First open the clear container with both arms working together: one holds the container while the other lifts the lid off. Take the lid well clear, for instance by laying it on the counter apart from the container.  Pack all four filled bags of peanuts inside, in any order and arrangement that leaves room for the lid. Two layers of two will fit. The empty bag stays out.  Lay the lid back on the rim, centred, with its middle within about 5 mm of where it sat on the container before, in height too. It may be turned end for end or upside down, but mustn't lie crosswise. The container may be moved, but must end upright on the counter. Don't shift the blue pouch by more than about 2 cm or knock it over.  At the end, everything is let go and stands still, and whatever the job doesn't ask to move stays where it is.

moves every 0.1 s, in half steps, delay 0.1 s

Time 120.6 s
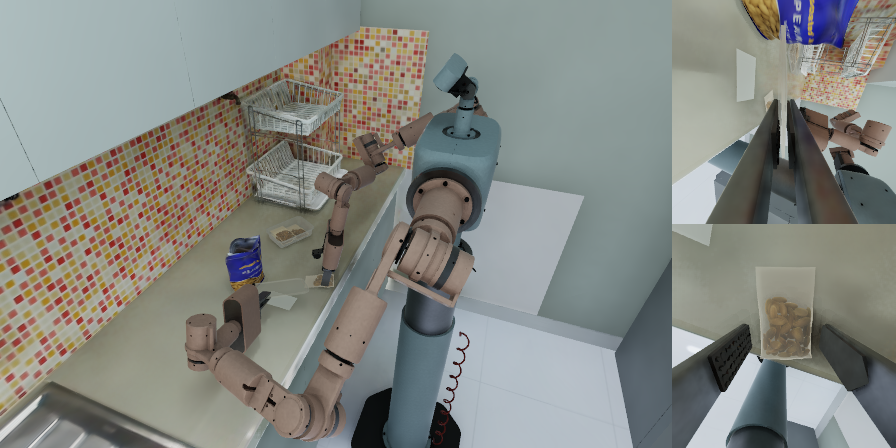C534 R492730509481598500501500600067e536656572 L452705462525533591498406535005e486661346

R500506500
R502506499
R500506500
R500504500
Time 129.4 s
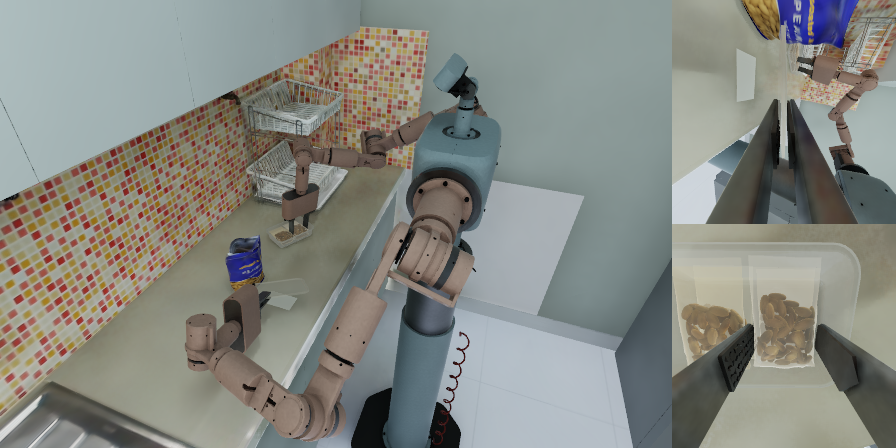C534 R463730578489598515578500563058e537658591 L452705462525533591498406535005e486661346

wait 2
R500488500
R500476500
R500470500
R500470500
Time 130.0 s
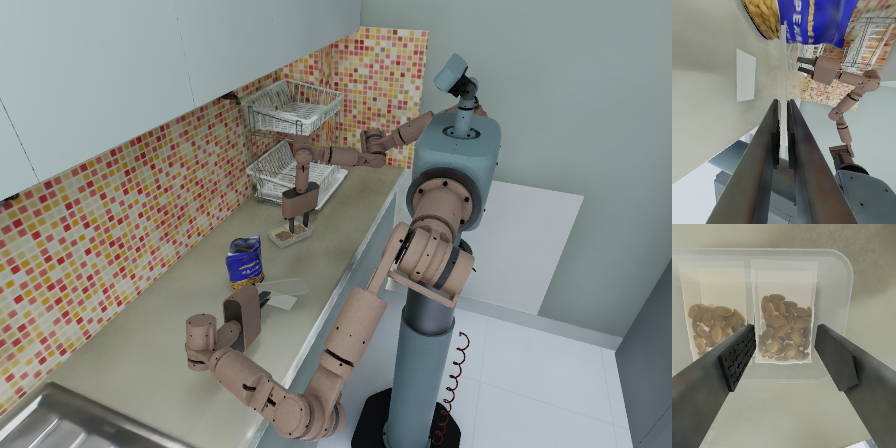C534 R463728578489598515578499563058e537657591 L452705462525533591498406535005e486661346

R500472500
R498484501
R498494501
hold
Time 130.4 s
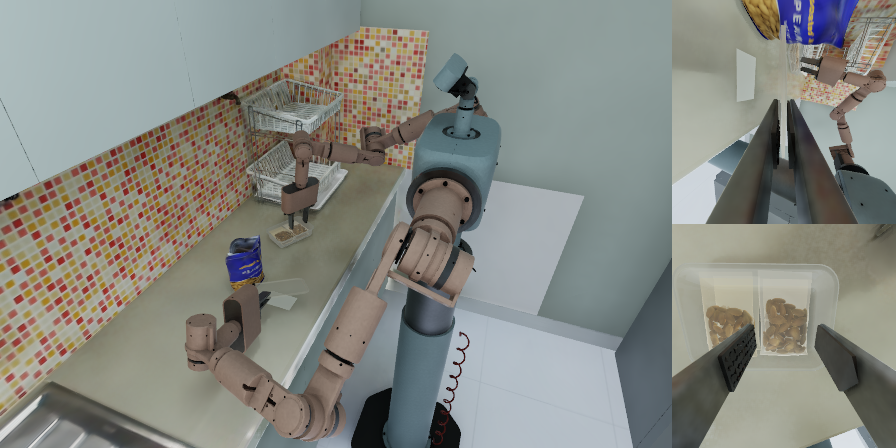C534 R463723578488598515578500563058e536655592 L452705462525533591498406535005e486661346

hold
R499482498503500503500e499496503
R494440491513500510500e493482503
R496398484522500517500e486468503
R503380480525498520500e484458504
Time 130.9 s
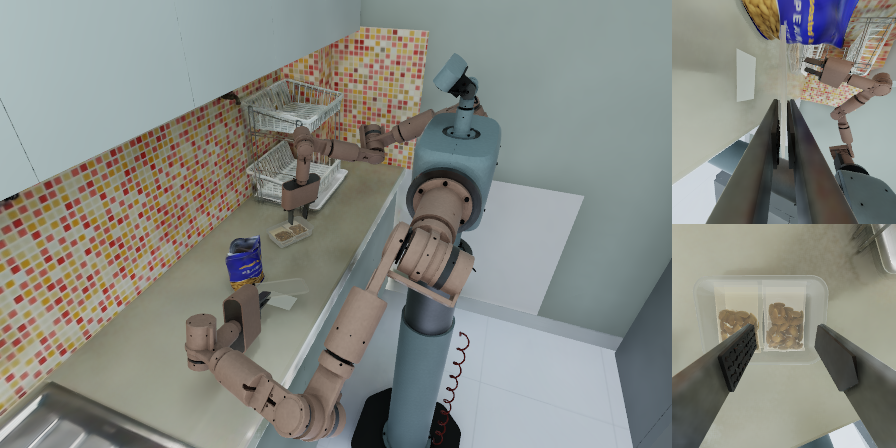C534 R463715578484596521579499562058e536653592 L452705462525533591498406535005e486661346

R510394481523498521500e487460505
R508430488517498515500e491472504
R505470496509498505500e496488500
R502492499
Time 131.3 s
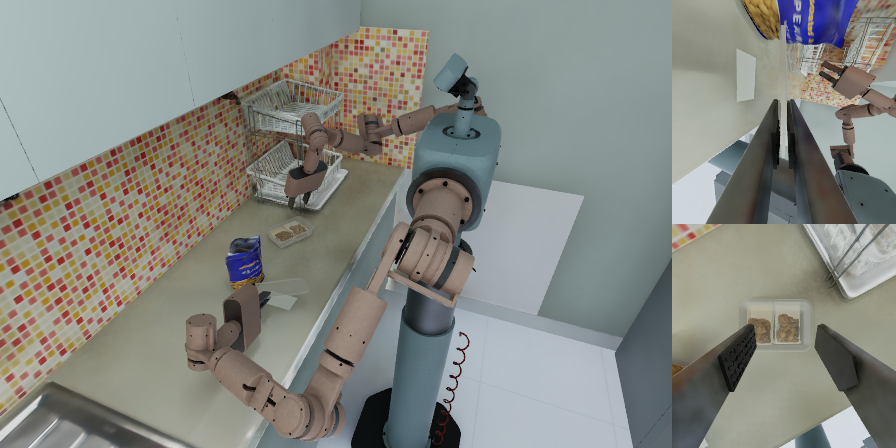C534 R464698574473590533578500563058e533647593 L452705462525533591498406535005e486661346

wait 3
L504504505e503504501
L516514519497502499500e503516512
L531524541496506495500e500532528
L545532566495508493500e498546548
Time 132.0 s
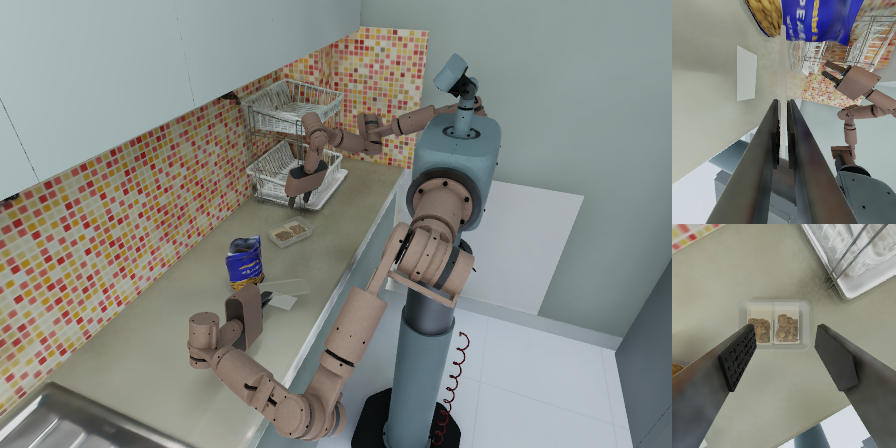C534 R465697574473590534578500563058e533647593 L454707464526534590497407536005e486663348

L553536586493510492500e499558563
L559532601493510494500e500564577
L561522616497508497500e505564588
L560512625497508499500e506562597
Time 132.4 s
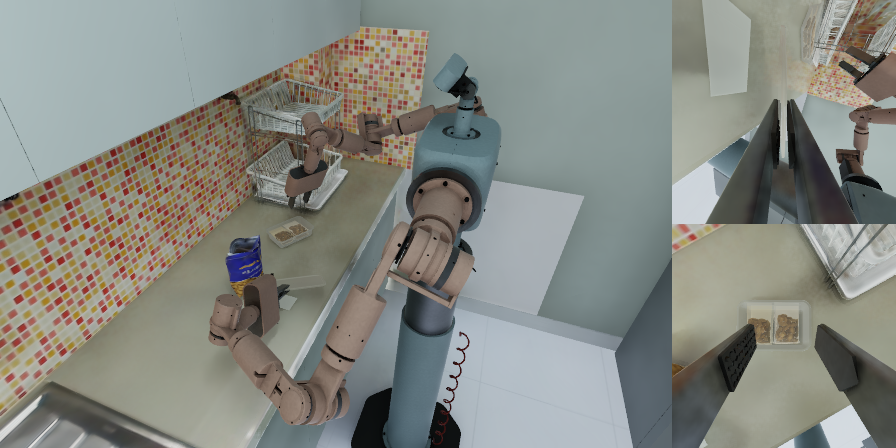C534 R465697574473590534578500563058e533646593 L463714479533537587494409541005e486673358

L557496632498506501500e508558607
L551480635e513552609
L545468631503500503500e516542606
L539456620503496503500e517534598
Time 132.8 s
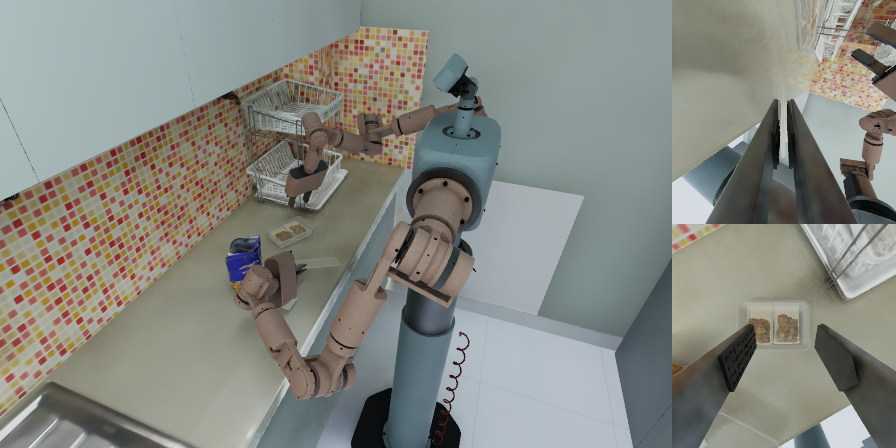C534 R465697574473590534578500563058e533646593 L475714508536539585494410544005e488685381

L533450605505496502500e518524590
L525450589506496504500e515516576
L518458566505496502500e512510558
L512472541e508506536
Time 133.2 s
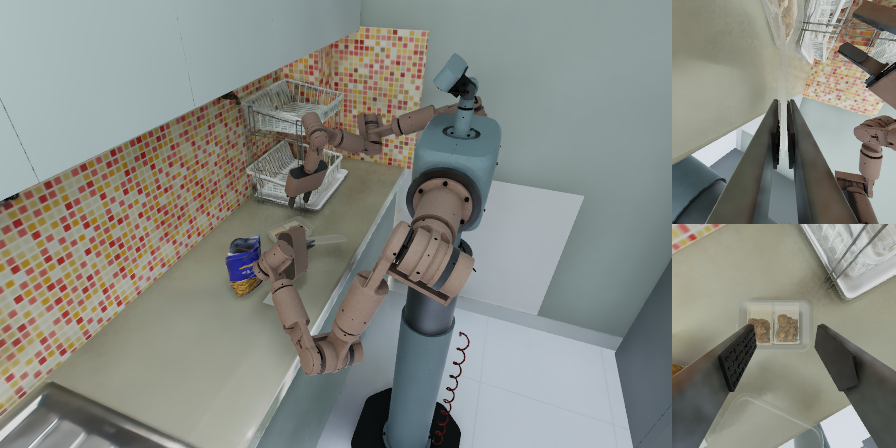C534 R465697574473590534578500563058e533646593 L481706526532538587494410542005e491690396

L504488516e503502514
L501496504
hold
hold
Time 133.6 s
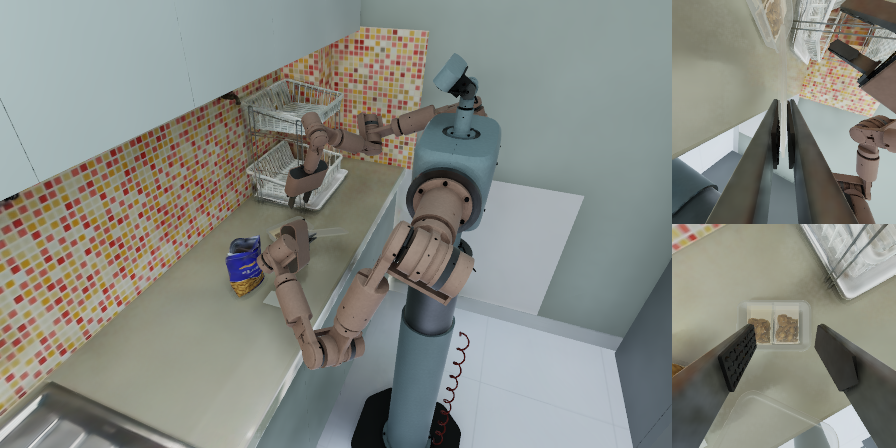C534 R465697574473590534578500563058e533646593 L482703531531537588494409541005e492691402

hold
L487504511500494500500e503502507
L459516542499482498500e507502528
L427528576500470496500e510502552
L410534598502462495500e515500571
L407532608503460497500e519498585
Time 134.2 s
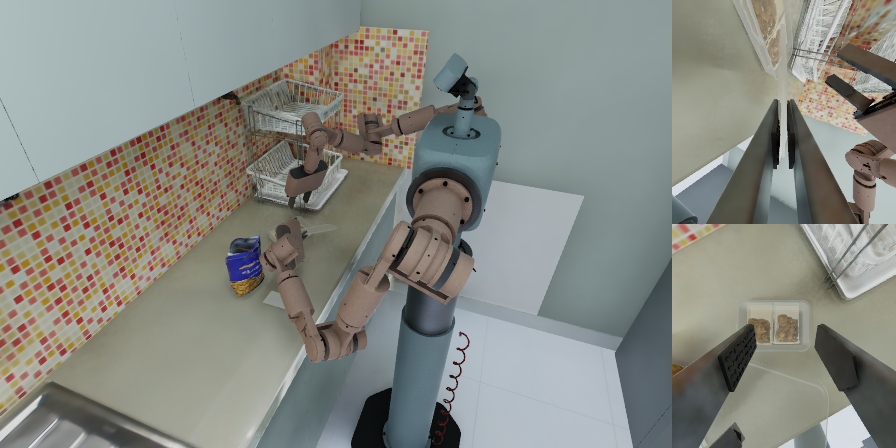C534 R465697574473590534578500563058e533646593 L471707542517537591485409539005e493691408

L419526605504464500500e522494588
L438514593505470502500e521490580
L460504574505478502500e519490564
L482498548504488505500e512492541
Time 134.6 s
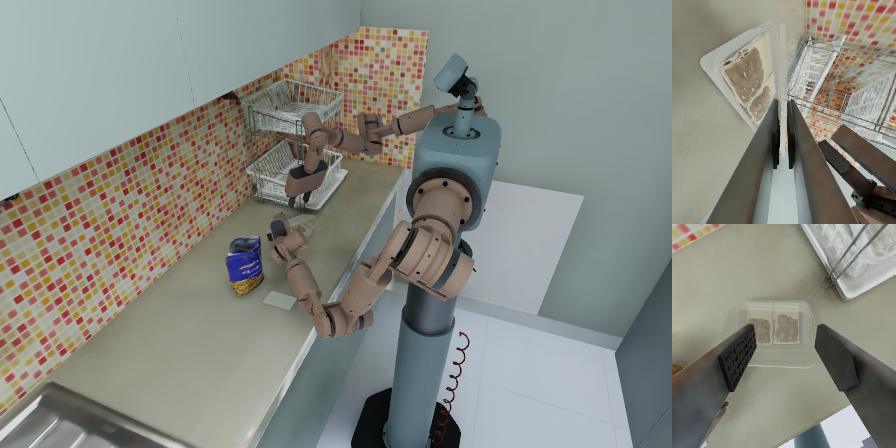C534 R465697574473590534578500563058e533646593 L454713561494534594476408532005e497690423

L495498521e505496517
L500498504
hold
hold
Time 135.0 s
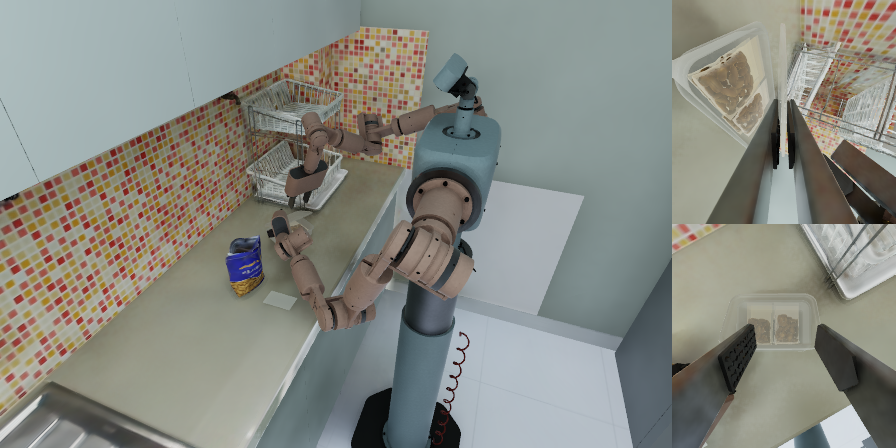C534 R465697574473590534578500563058e533646593 L453713565490533594476408530005e498689427

hold
L500504500
L500508500
L500508500
L499508498502500499500e479494485
L500506500e476492482
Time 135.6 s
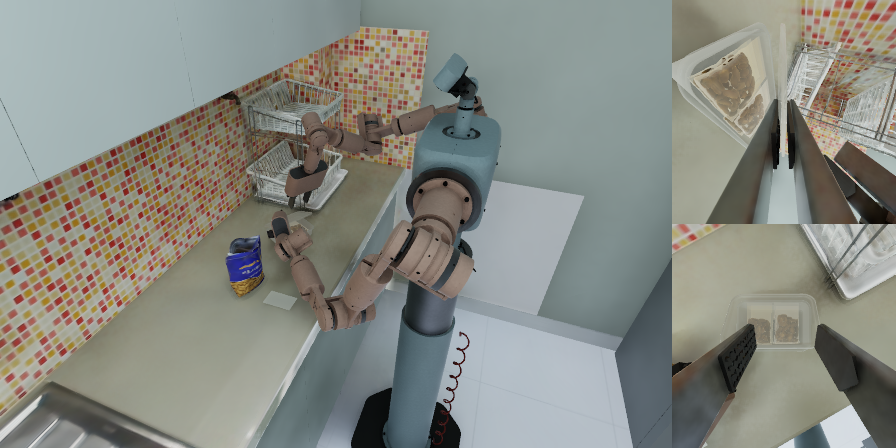C534 R465697574473590534578500563058e533646593 L453713566490533594476407530005e498689427

L497510497
L499506498501502502500
L499506498
L499506498
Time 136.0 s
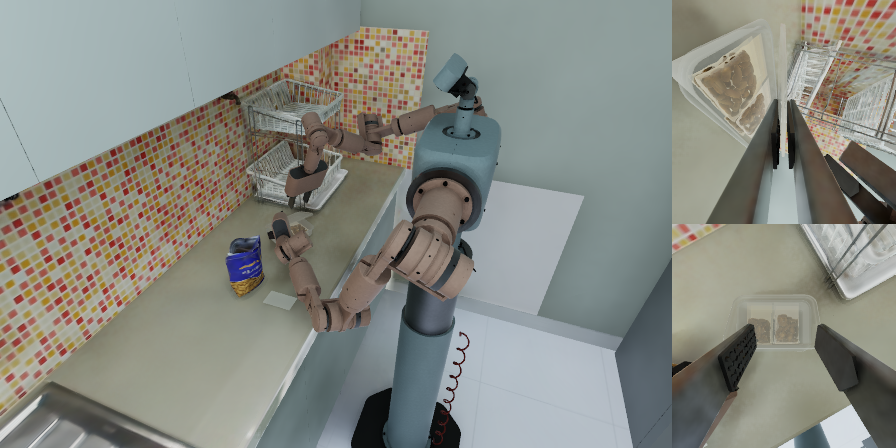C534 R465697574473590534578500563058e533646593 L453715566491532594477407529005e495688425

L499504498
L500504500
L499506498501500502500e485494489
L500506500e482492488
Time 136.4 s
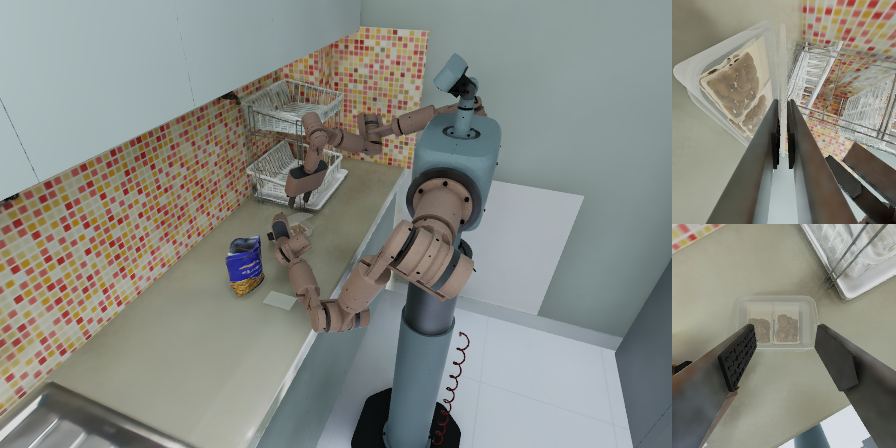C534 R465697574473590534578500563058e533646593 L453716565491531594477407529005e494688425

L499506498
L499504498
L499504498
L499506498
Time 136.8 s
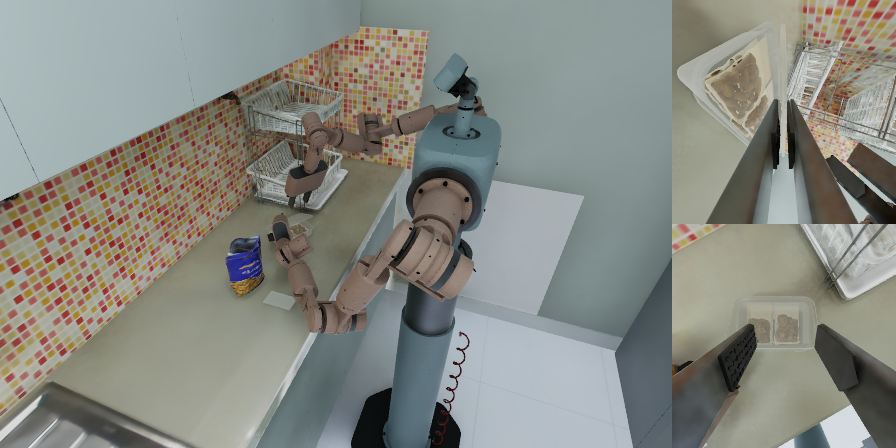C534 R465697574473590534578500563058e533646593 L453717565491531595478407529005e492687423

hold
hold
hold
hold
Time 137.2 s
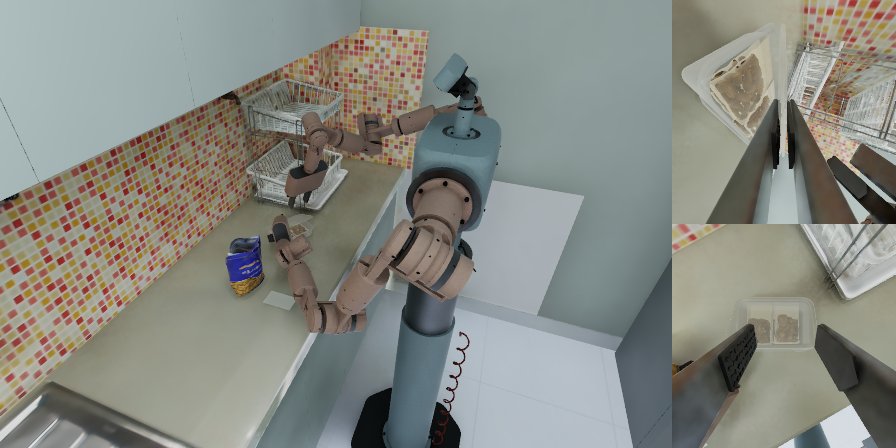C534 R465697574473590534578500563058e533646593 L453717565491531595477407529005e492687423

L500500500503500501526
L497502499503500501526
L502502493500500500510
L507500491
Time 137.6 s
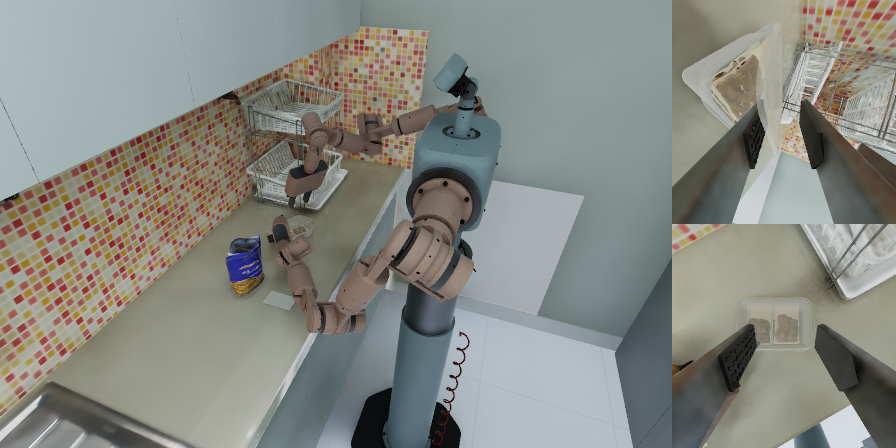C534 R465697574473590534578500563058e533646593 L453717565491530595478406528029e492687423

L511500489
L510502487
L510504487
L510506487
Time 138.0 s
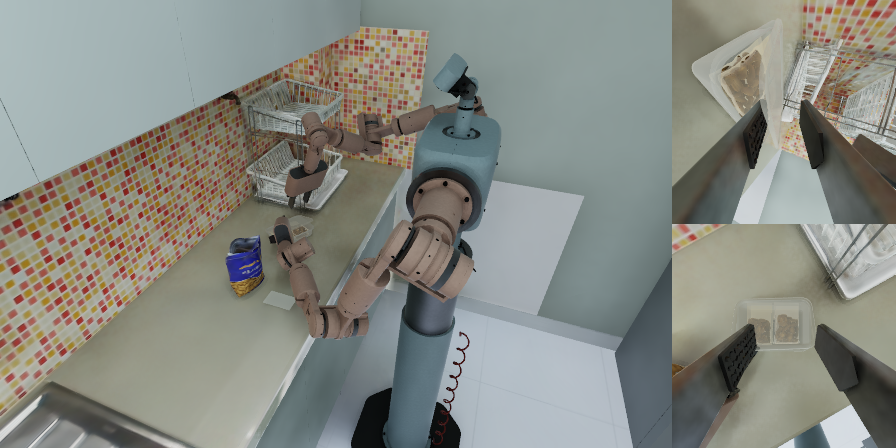C534 R465697574473590534578500563058e533646593 L455717563491530595478406528029e493689421

L510506487
L510506487
L510504487
L510504487
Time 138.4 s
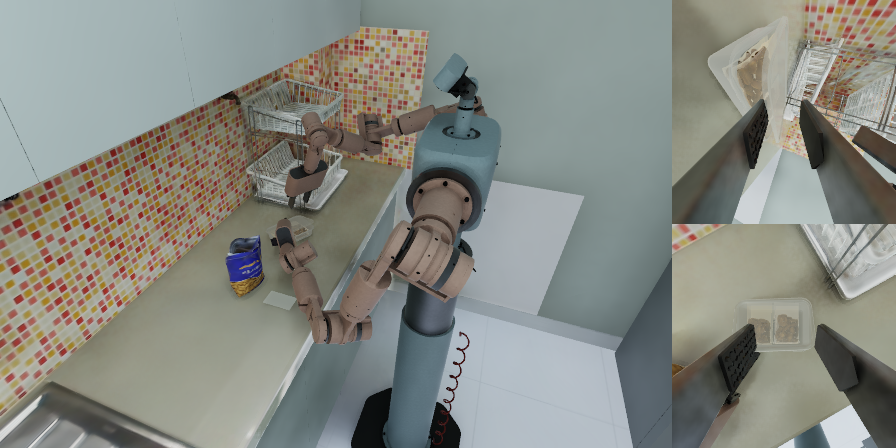C534 R465697574473590534578500563058e533646593 L457718560491530595478406528029e496691418

L510502487
L512502487
L512500487
L510500487
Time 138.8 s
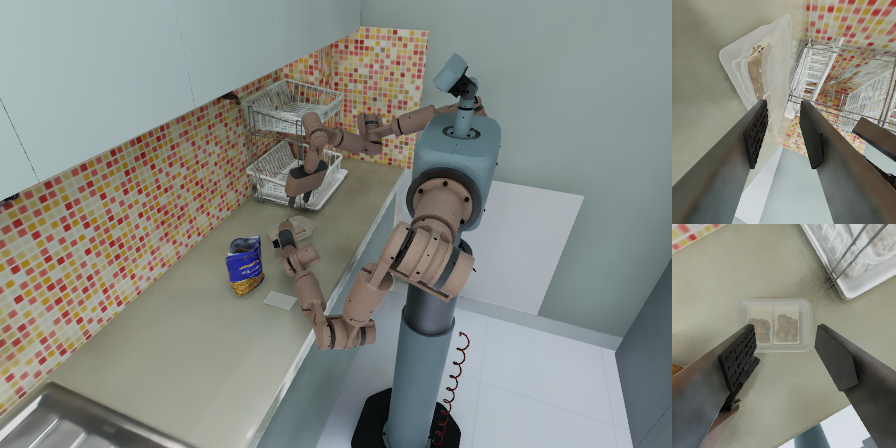C534 R465697574473590534578500563058e533646593 L459718558491530595478406528029e498693416

L509496486
L509494486
L505498491
L504494488
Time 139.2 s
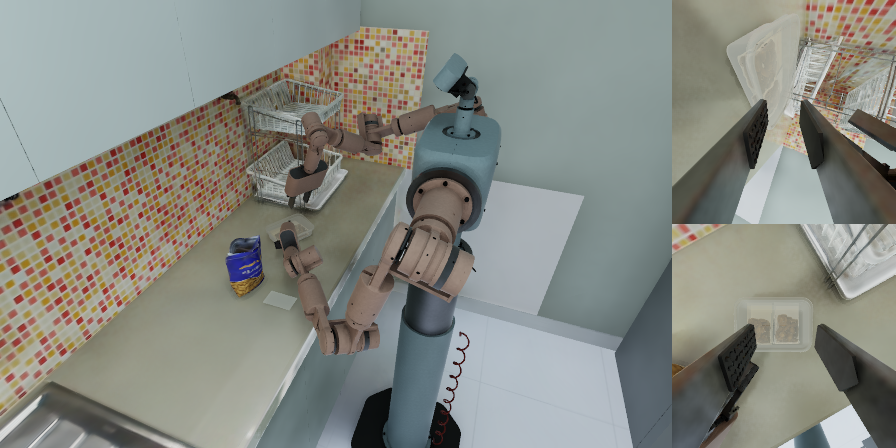C534 R465697574473590534578500563058e533646593 L461717555491530595478406528029e500695413

L503486481
L504484477
L504486477
L505486479
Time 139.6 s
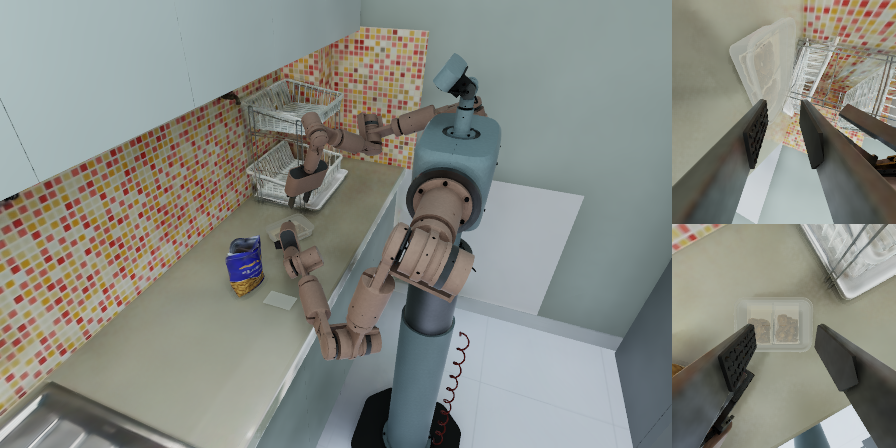C534 R465697574473590534578500563058e533646593 L461714551491530595478406528029e501696410

L505486479
L503492486
L500498496
hold
